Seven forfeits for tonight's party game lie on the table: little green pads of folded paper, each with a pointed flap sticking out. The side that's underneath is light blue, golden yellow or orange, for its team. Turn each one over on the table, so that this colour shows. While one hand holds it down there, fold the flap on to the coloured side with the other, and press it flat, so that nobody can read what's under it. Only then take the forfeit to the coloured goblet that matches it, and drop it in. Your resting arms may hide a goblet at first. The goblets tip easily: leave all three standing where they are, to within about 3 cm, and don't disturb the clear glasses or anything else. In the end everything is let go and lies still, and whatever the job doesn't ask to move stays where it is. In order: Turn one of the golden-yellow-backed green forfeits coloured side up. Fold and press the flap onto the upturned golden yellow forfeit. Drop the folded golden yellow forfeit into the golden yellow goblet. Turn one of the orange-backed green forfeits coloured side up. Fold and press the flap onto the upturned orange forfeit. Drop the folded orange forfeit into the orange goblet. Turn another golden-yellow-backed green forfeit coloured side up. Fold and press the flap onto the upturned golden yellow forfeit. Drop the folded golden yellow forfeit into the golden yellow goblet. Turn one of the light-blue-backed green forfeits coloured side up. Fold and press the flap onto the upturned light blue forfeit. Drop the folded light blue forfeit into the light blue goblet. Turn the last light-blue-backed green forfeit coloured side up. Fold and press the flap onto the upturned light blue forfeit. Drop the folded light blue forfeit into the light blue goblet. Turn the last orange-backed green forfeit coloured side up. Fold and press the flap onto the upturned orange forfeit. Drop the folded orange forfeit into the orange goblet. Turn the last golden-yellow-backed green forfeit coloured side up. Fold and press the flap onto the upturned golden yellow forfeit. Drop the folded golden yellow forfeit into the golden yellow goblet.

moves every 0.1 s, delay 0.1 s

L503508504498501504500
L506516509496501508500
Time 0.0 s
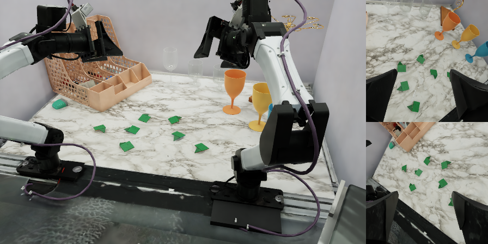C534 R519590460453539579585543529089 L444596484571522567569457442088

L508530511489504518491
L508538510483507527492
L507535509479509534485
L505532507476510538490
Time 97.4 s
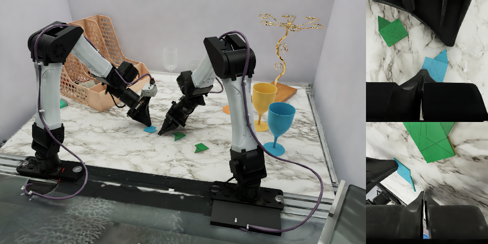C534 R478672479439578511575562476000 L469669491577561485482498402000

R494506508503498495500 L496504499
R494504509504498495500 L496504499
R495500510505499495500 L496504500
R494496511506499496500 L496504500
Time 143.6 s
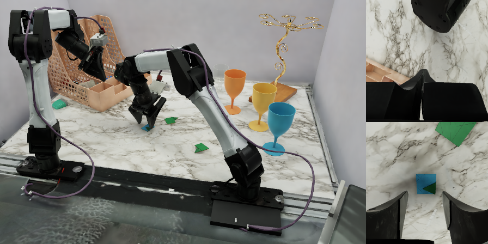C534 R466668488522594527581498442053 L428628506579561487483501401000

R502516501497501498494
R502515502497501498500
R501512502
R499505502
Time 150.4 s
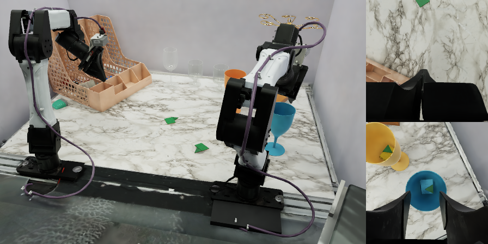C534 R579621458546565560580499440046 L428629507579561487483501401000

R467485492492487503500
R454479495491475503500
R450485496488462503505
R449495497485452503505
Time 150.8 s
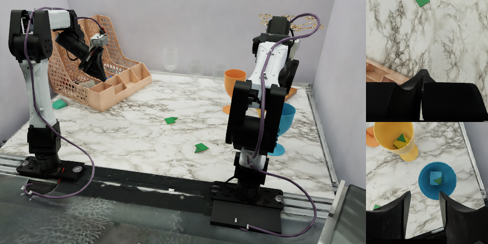C534 R570616458536569563588498453046 L428629507579561487483501401000

R456506495482449501507
R460509494482447500500
R463511494483448497505
R466510494484448495500
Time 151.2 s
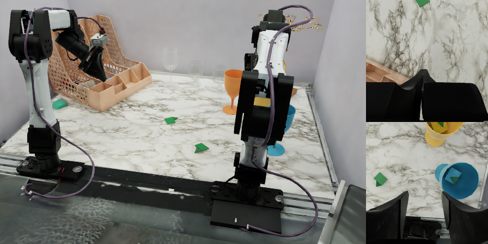C534 R559618458507580560600495496054 L428629507579561487483501401000

R467511495485448493500
R469512496485449492500
R471514497486450489500
R471515497487450488500
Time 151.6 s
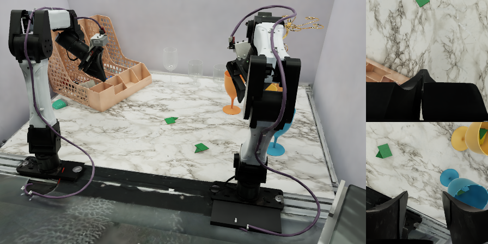C534 R550622459486589544589492544056 L428629507579561487483501401000

R472516497489451486505
R475516498491451485505
R477518499494452482500
R479519500496452481500
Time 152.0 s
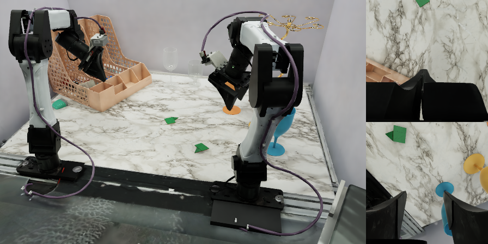C534 R539628460479594526556490582060 L428629507579561487483501401000

R479521501498453480500
R479526502499453479500
R479531503502453478500
R477534504504453479500
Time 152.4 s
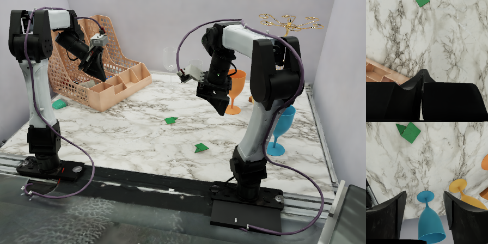C534 R529633462486598516509485599061 L428629507579561487483501401000

R476536505508454480500
R474537507510455482500
R475542506511460485500
R475544505511465487500
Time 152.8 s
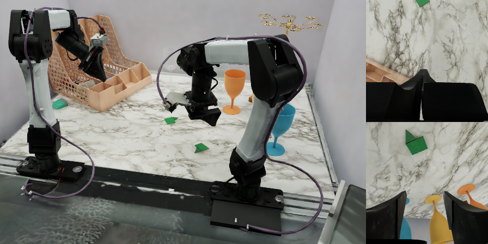C534 R519645461494598517460482590061 L428629507579561487483501401000

R483545502508476491500
R488544500505485493500
R499537497501493494500
R506530493498497494500
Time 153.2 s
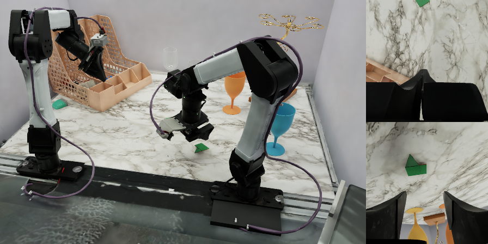C534 R513659460498598520438483576061 L428629507579561487483501401000

R508518494498499495500
R508510495498500496500
R507505496499500497500
R507504496499500497500
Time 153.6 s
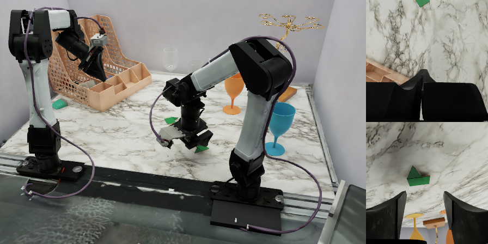C534 R513664460499598520436484576061 L428629507579561487483501401000

R508504495498500496500
R509504494498500496500
R508504494498500496500
R507504495498499496500
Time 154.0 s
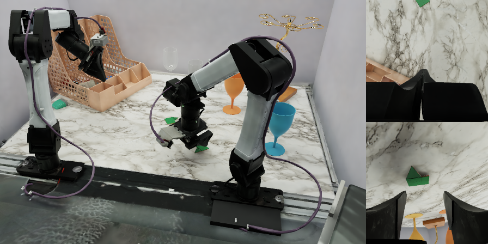C534 R513664460499598520436484575061 L428629507579561487483501401000

R505502496498499497500
R503501497
R502500498
hold
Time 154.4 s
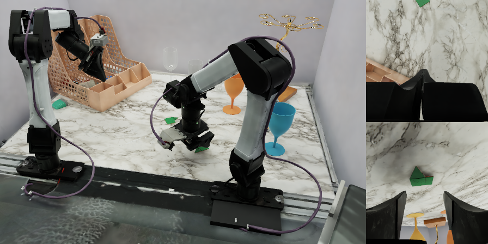C534 R514665459501598519436486575061 L428629507579561487483501401000

hold
hold
hold
hold
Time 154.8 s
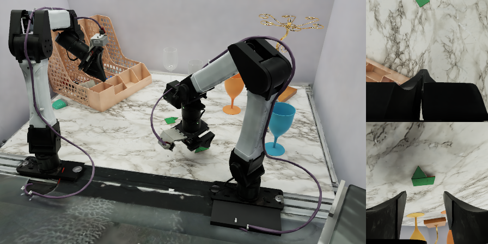C534 R514665458502598518435487575061 L428629507579561487483501401000

R500505501498500499500
R500510501497500497500
R500513501495501496500
R499509502497501498500
R497505505499501499500
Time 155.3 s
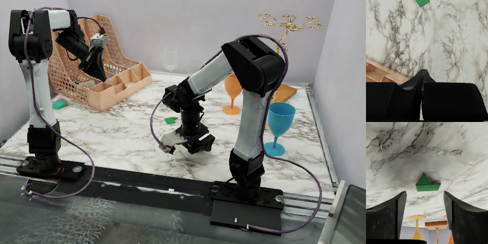C534 R516669457507599513435494575061 L428629507579561487483501401000

R495502507500501500500
R495503507499501500500
R495503508499501500500
R495501508
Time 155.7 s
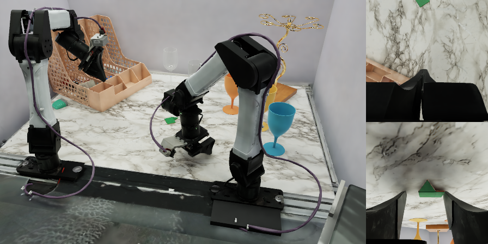C534 R516672456510599509434499576061 L428629507579561487483501401000

R494500508501501501500
R494499507
R495499507
R496499506
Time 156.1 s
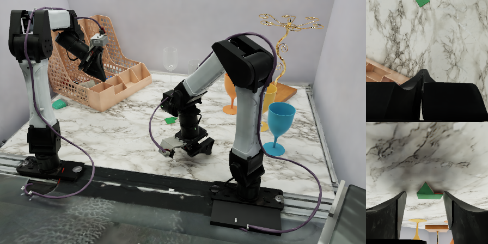C534 R516672457511599509434500575061 L428629507579561487483501401000

R496499505
R495499505
R496499505501501502491
R496499505501501502491
R496499504501501502493
R497499502
